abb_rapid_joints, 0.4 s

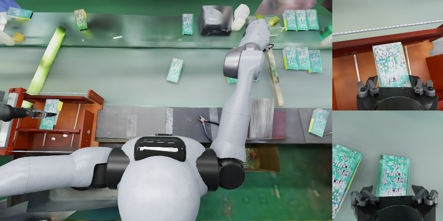R joints -133 -82 2 49 -50 42 61, 557 -437 31, -17 -1 -99, -28 96 4, 89. L joints 57 45 31 -89 -91 15 58, 241 604 137, 21 -27 -94, -21 -95 23, 71. Camera 59 -9 934, 25 0 -97, 1 -100 0
T_ROB_R: MoveAbsJ [-132.6,-81.6,1.9,49.0,-49.8,41.8,60.9], vmax, fine, tool0;
T_ROB_R: g_MoveTo 89.3;
T_ROB_L: MoveAbsJ [56.8,44.8,31.3,-89.0,-91.5,14.8,58.2], vmax, fine, tool0;
T_ROB_L: g_MoveTo 70.9;

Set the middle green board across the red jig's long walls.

T_ROB_R: MoveAbsJ [-133.6,-81.3,2.4,48.5,-49.0,41.8,60.1], vmax, fine, tool0;
T_ROB_R: g_MoveTo 89.8;
T_ROB_L: MoveAbsJ [56.9,44.3,31.2,-89.3,-91.5,14.8,57.7], vmax, fine, tool0;
T_ROB_L: g_MoveTo 54.5;
